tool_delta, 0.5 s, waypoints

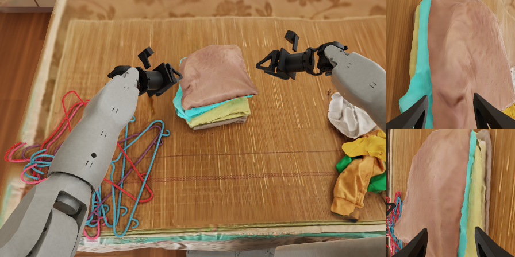R 255 736 563, -68 66 32, 71 70 9, 50. L -40 757 523, 60 65 47, 70 -71 9, 49. Base. Head 0 65. Camera 914, 3 91 42, 100 -3 0

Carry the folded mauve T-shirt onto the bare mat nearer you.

R510497554500501500500 L512498549501501501501 B500500500
